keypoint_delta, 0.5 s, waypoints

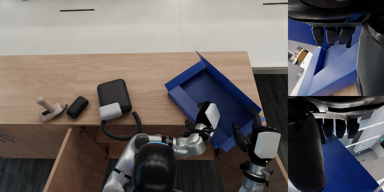R 320 717 282, -21 28 94, -28 90 -33, 91, tips 0 -75 196, 1 -179 207, 12 -114 113, 30 -118 109, 54 -128 112. L 186 833 343, -24 81 54, 81 -14 57, 90, tips -10 66 200, -14 164 205, -9 106 114, 9 110 112, 30 124 107. Camera 1751, -5 88 47, 100 6 0

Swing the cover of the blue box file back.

R501499500500504498502496502t500500500i500500500 L500501500465507475534494524t498512497i501485498
